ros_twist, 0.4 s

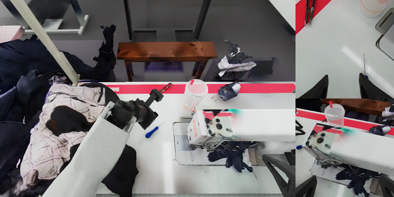R 362 -246 295, 75 21 -63, 27 -96 0, 89. L 551 48 78, 39 -42 -82, -74 -68 0, 44. Camera 305 46 621, 51 3 -86, 3 -100 -2

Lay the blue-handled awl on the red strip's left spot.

right_twist: {linear: {x: 0.000, y: 0.000, z: 0.000}, angular: {x: 0.00, y: 0.00, z: 0.00}}
right_gripper: {position: 0.089}
left_twist: {linear: {x: -0.115, y: 0.032, z: -0.029}, angular: {x: 0.01, y: -0.01, z: 0.00}}
left_gripper: {position: 0.045}
